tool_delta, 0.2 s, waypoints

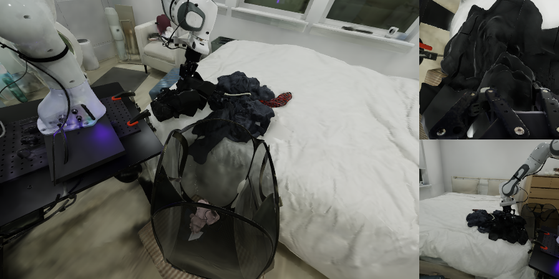R -92 420 779, -30 94 -12, 41 25 88, 45. Camera 638, 7 74 67, 100 -9 0

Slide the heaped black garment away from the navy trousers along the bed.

R500500498500500499461
